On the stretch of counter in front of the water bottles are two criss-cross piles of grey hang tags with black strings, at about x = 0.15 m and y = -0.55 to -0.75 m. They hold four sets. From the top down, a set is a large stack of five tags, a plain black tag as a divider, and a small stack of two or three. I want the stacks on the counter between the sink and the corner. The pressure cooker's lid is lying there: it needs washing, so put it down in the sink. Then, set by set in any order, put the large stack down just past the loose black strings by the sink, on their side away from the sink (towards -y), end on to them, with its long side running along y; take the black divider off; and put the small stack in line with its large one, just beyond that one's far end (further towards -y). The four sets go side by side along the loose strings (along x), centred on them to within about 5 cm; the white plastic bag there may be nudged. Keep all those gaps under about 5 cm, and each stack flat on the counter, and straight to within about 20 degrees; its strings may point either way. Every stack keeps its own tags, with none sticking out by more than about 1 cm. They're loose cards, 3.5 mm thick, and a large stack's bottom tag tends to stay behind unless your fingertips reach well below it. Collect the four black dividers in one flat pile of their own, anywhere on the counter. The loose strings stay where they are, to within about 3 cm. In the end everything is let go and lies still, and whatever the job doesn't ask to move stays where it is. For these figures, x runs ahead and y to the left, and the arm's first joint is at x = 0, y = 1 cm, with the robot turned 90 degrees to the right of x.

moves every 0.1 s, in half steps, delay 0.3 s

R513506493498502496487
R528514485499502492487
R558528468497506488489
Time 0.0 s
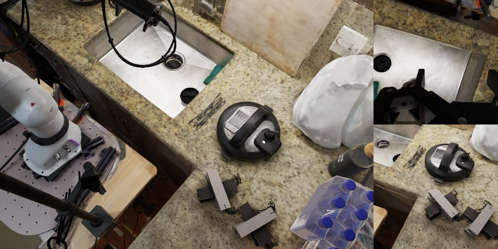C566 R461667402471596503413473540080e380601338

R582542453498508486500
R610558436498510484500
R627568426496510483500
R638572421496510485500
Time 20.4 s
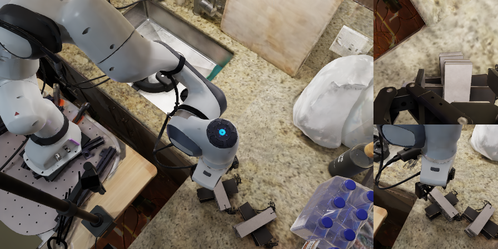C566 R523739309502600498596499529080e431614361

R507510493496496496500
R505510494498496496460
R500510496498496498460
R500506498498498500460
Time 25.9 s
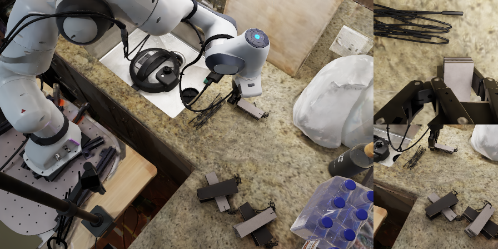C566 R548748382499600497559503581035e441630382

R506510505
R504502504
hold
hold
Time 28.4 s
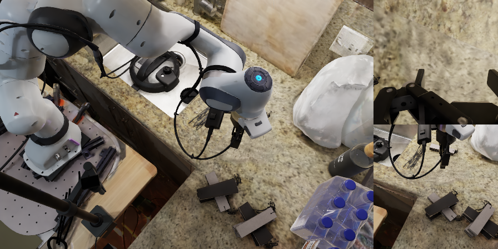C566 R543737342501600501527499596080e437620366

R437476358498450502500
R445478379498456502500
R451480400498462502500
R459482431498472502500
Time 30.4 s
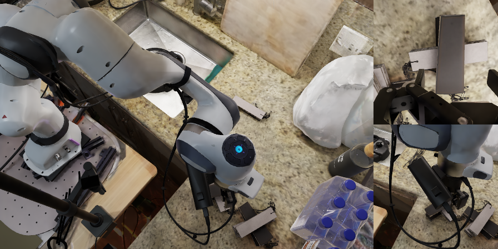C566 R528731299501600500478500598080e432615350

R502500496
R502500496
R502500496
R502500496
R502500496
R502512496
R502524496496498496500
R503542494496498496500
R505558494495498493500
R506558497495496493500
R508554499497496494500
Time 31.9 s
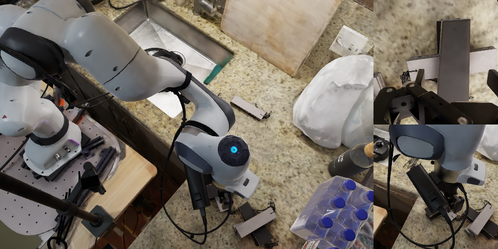C566 R527739299501600497479503598080e434617351

R512508499503498492500
R512510501503498492500
R508510501502498496460
R506508501500498498460
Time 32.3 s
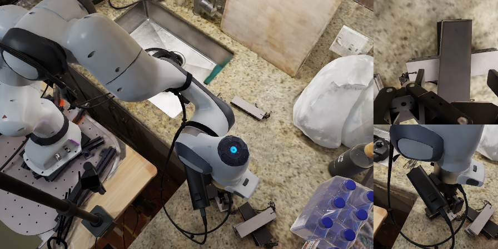C566 R527740298502600497478503598080e435617351

R504506498500500498460
R504502500500500498460
R502500500500500500460
R500498500500500500460
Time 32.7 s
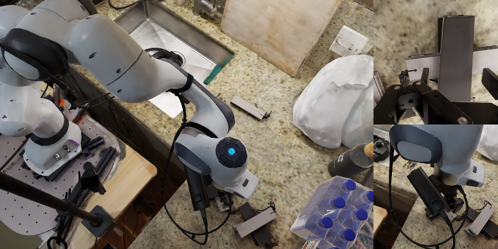C566 R528741299504600498478503597065e435618351

R500498500500500500460
R500498500500500500460
R500486500500500500460
R500472500
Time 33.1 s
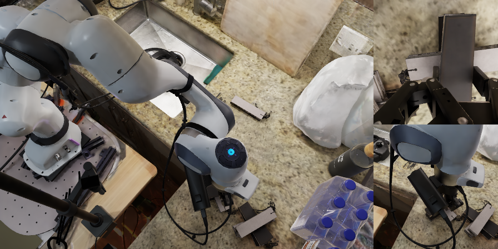C566 R528741298504600498478503597044e435618351

R500452500
R498434500
R494432501
R488438501
R486456500499500506490
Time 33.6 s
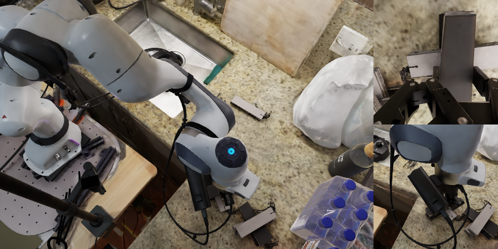C566 R529739298506600498478503597044e435617351

R484472500499500508490
R484482500497500508490
R486486500497500508490
R486486498497500508490
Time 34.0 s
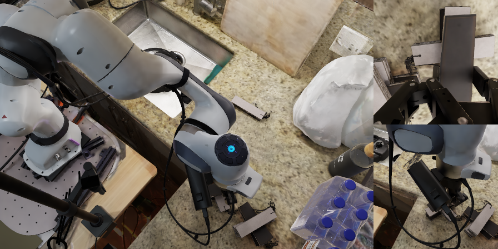C566 R530732299508600499477503597044e432615350

R486486500497500508490
R490488501497502506490
R494490501
R496494502
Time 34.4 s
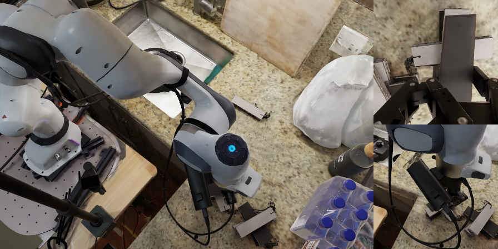C566 R529732298506600499477503597044e431615350

hold
hold
hold
hold
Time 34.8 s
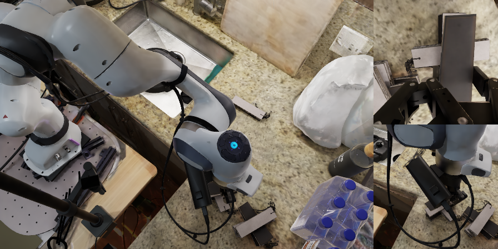C566 R528730299504600498477503597044e431614351

hold
R494502483500510500490
R488502466502518500490
R475502433504538502490
R466504406504554502490
R460506375506570501490
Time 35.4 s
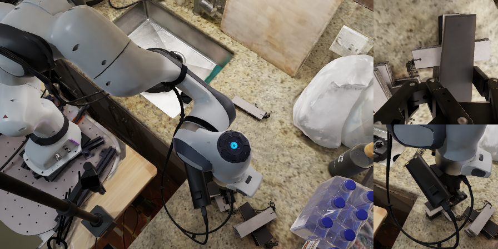C566 R528730298504600498480503598044e430614351

R460508357506582499490
R467524363506574499490
R475538379504560500490
R493574421504538500490
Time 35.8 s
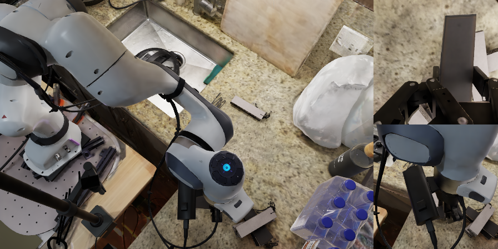C566 R520729284502600498508502600044e431614348

R507602453504520500490
R519614478502510500490
R526614487
R527592489
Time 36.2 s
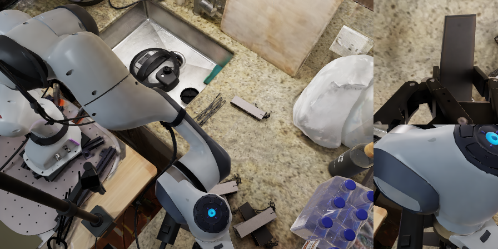C566 R513733267500600499536500593044e434618343

R526572487
R524544485499498494490
R522526484501498492490
R522516486501498492490
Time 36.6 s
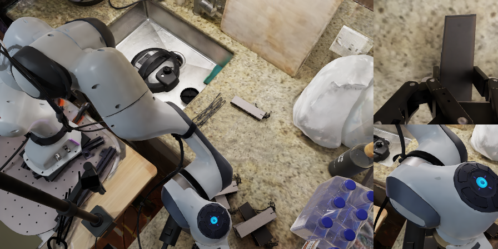C566 R513747266497600500539501592044e441624342

R519512488501498490490
R519514490501498492490
R517516490501498492490
R515514492501498494490
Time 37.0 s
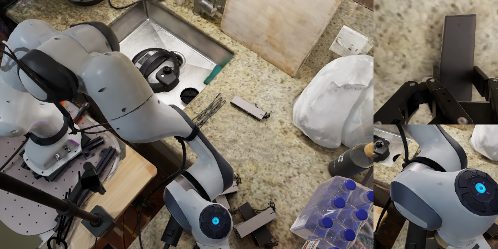C566 R513749266497600499540502592044e443626341

R509512493
R507508495
R504502498
R500500500
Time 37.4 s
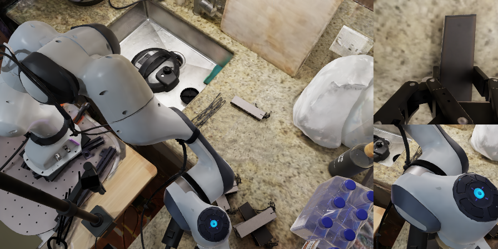C566 R515750265500600500539500592044e443627340

hold
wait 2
R498500502500500500520
R498500502500500500520
R498500502500500500520
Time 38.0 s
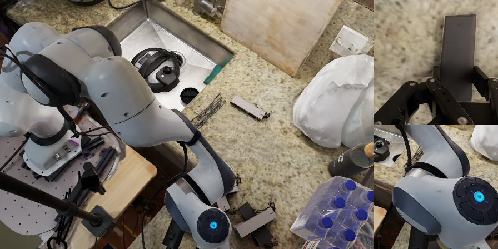C566 R515751264501600500539500592044e444627340

R498500502500500500514
R498482502500500500506
R498466502
R499436510
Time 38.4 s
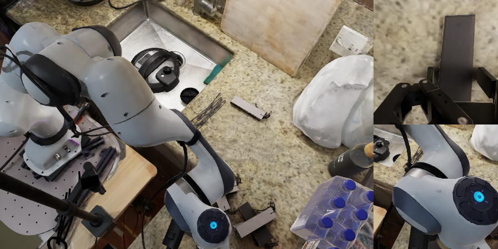C566 R515751264501600500539500592061e444627340

R496410522
R491406561502480502516
R487414599501460506516
R481434633501438506514
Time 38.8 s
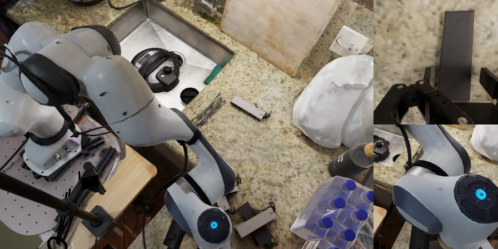C566 R517749264502600499539500592064e444627340

R473450652501424506506
R468462641501426506500
R468468623502432504500
R468474589500448502500
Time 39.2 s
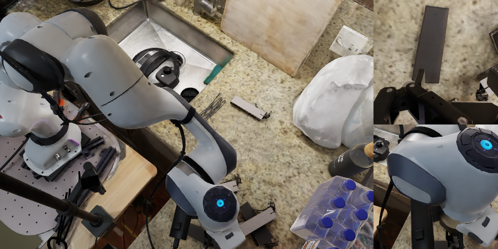C566 R520737275503600499518501598080e437620345

R469478563500460502500
R470484535498476502500
R474486517498486502500
R477490507498492502500
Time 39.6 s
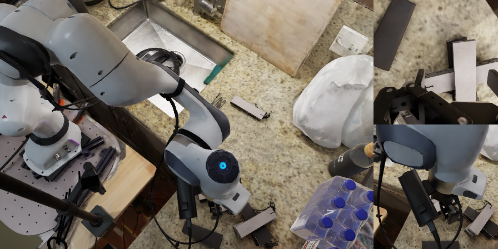C566 R520734293501600501486499599080e430614349

R479490506
R479492506
R479492506
R483492506
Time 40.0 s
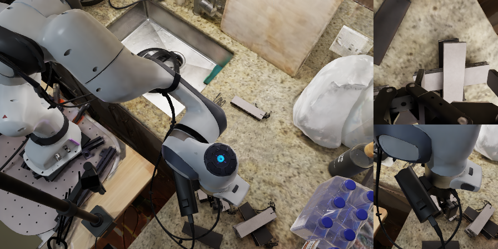C566 R519733295501600501479499598080e428612349

R487492505
R494494503
hold
hold
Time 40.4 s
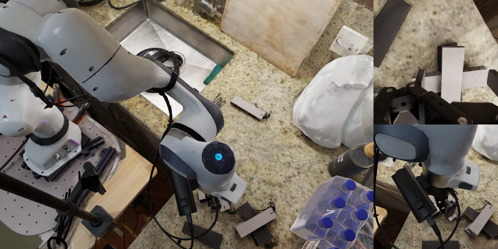C566 R517733296500600501477500597080e426611349

R502502496
R502502496
R502502496
R502502496
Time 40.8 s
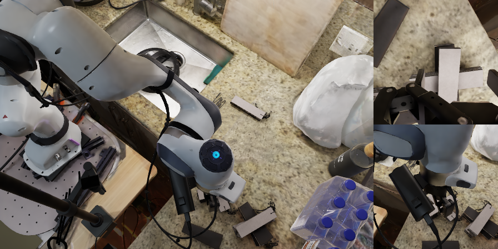C566 R516732297501600501477499597080e425611349

R502504496
R502504496
R502504496
R502504496
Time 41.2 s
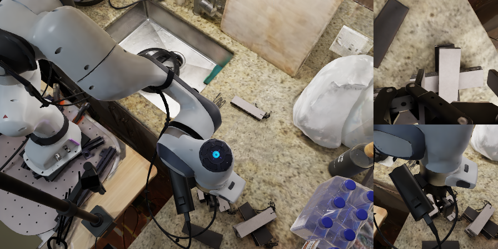C566 R516732296501600501478500597080e425611349

R502518496
R504532496498500498500
R504552496
R504568500498498496500
R505564507
R505556509
R507534507504498496500
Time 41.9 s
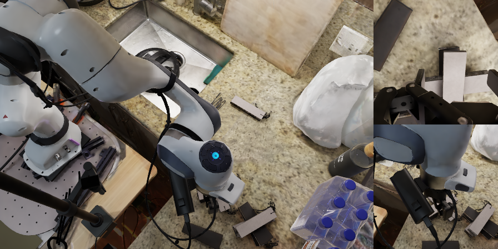C566 R516736295501600498478502597080e427612350

R507516507506498497500
R507506507507498495500
R507500507507498495500
R507500507507498495500
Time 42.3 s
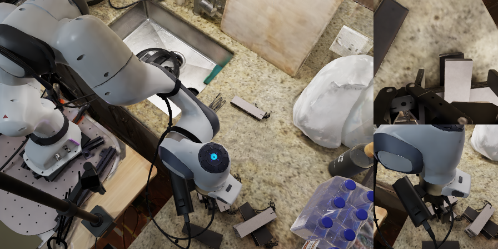C566 R516744295500600496478504597080e431614351

R505502507507498495500
R505500507506498497460
R502500504504498498460
R502498502502500498460
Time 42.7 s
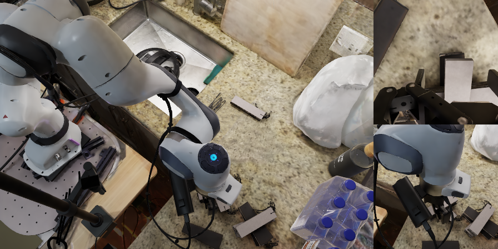C566 R516744295501600497478504597080e431615351

R502496502502500500460
R502496502500500500460
R502496502500500500460
R502496502500500500460
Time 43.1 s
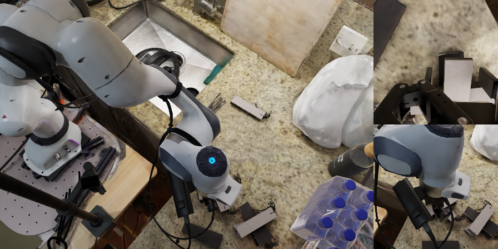C566 R516744295502600499477502597056e431615350

R500496500500500500465
R500480500500500500466
R500464500500500500466
R498440500500500500466
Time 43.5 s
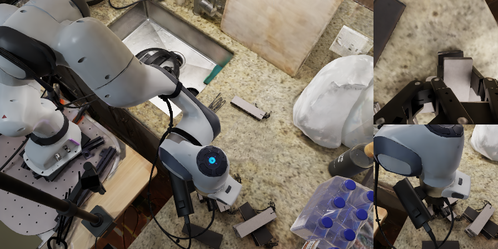C566 R517744296502600499477502597035e431615350

R492422499
R486426498
R484436500499502506490
R484462502499502508490
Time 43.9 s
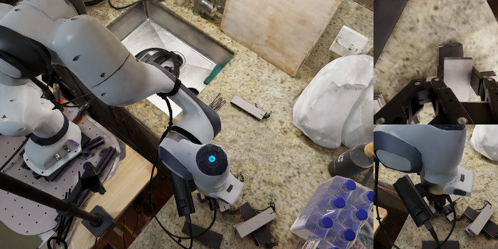C566 R518740296505600499477502597034e429613350

R484482500497502508490
R486496498495504509490
R486502498495504509490
R486502498495504509490
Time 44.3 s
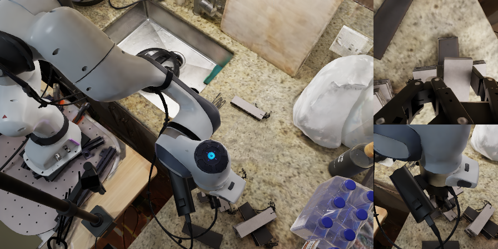C566 R518730296506600501476501597034e424610349

R486502496495502508490
R491500495497502506490
R494502495
R496502496
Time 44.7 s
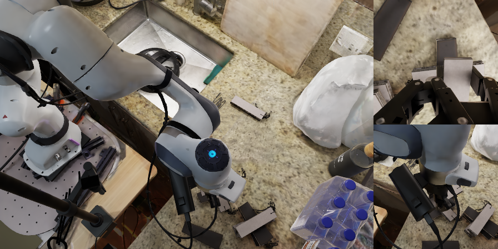C566 R518730296505600500476501597034e424610349

hold
hold
hold
hold
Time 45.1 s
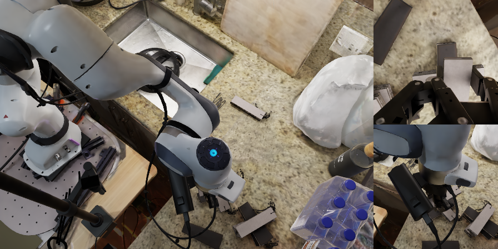C566 R516730296503600499477501597034e424610349

hold
R515504512500504500490
R528504523500510500490
R555508550500520500490
R577514571502528500490
R604520596502538500490
R622526612504546500490
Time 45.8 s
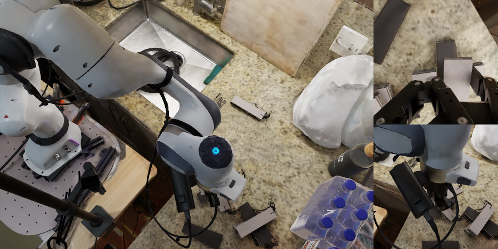C566 R518730297502600499480502598034e425611350

R634530620504550500490
R640532620504552500490
R642532616504552498490
R642532614504554498490
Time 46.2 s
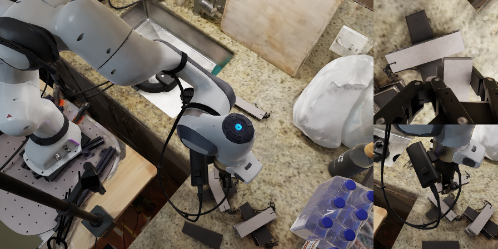C566 R531731312501600498499502600034e432615356

R642532614504554498490
R644532615506554501490
R642532612506552501490
R643534610506552501490
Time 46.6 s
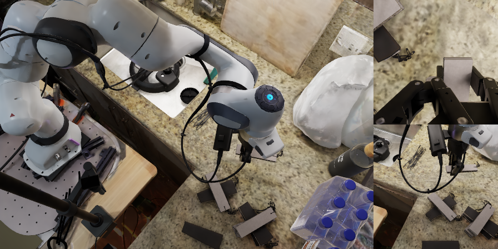C566 R550734331501600497525502597034e443626363

R632540599504540498490
R621546588506530499490
R592564559506518499490
R569576532508510497490
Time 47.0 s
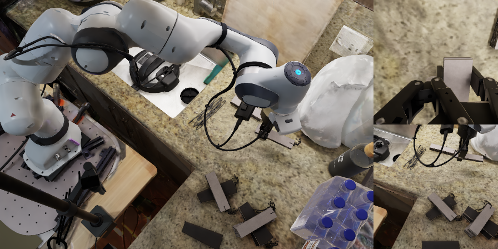C566 R569737349500600497550503587034e454642368

R545572511508506497490
R528558501510504497490
R520532500510504497490
R516510504512502497490
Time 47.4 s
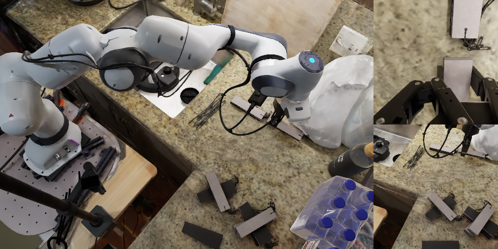C566 R580745359499600495557504582034e462660367

R512506503512502497490
R508506503512502499490
R506504503512502499490
R506504503512502499490
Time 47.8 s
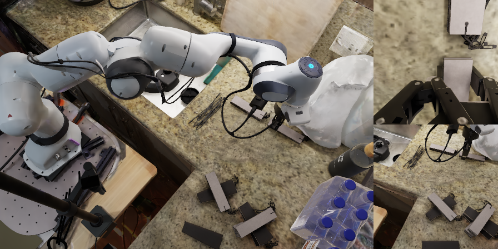C566 R582750358500600495558504582034e463666365

R506504503508502499490
R504504500
hold
hold
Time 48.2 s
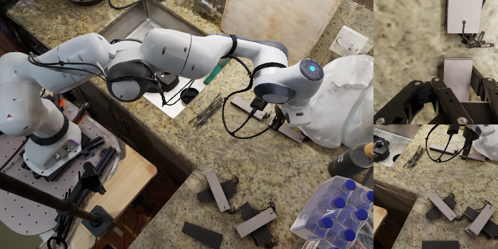C566 R583751359500600498559502581034e464667364

hold
hold
hold
hold
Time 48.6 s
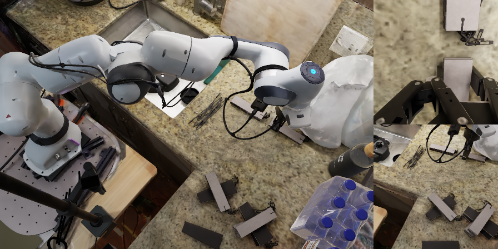C566 R583751358501600499559500581034e464668363

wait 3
R498502502500500500520
R498502502500500500520
R498502502500500500520
R498500500500500500514
